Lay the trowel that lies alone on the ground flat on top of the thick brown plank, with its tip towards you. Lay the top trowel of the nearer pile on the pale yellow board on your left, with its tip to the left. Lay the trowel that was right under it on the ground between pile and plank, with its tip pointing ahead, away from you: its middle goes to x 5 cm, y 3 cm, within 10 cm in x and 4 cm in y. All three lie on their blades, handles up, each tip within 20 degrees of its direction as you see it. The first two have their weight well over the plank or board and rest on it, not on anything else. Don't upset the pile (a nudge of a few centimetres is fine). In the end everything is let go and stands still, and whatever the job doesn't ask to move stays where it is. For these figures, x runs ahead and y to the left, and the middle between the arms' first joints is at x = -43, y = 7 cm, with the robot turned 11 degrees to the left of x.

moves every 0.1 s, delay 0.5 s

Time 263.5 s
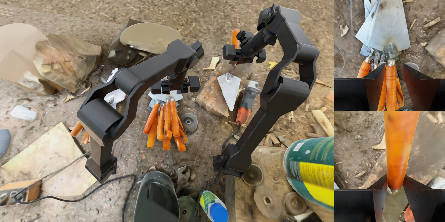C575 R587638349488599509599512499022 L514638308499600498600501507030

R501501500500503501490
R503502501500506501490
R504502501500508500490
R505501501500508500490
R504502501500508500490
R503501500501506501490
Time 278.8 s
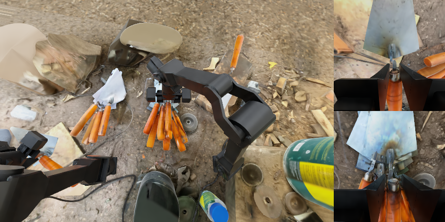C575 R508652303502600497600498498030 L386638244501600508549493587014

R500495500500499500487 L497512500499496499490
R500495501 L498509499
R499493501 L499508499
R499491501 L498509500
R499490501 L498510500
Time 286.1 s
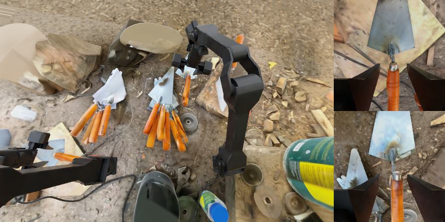C575 R535652344496600500597504476050 L383650244504600503521496598049

R502486496 L501486496
R502485497 L501486496
R502485497 L502486496
R501491498 L501492498
R500497499 L499497500
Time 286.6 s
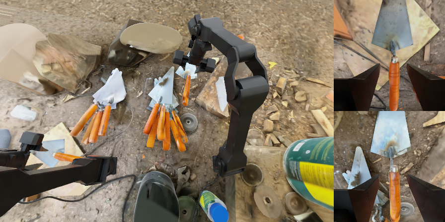C575 R536646342496600500597504476050 L384644242504600503521496598049

hold
hold
hold
hold
hold
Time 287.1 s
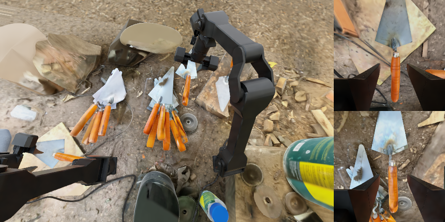C575 R536640341496600500597504475050 L384638241504600503521496598049

hold
hold
hold
hold
hold
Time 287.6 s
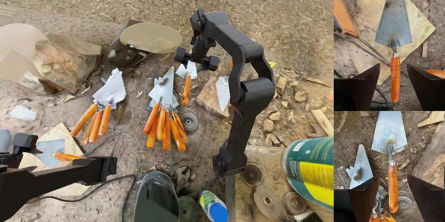C575 R536640341496600500597504475050 L384638241504600503521496598049

hold
hold
hold
hold
hold
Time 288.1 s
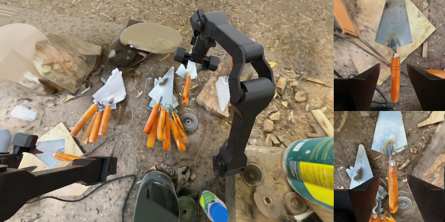C575 R536640341496600500597504476050 L384638241504600503521496598049

done
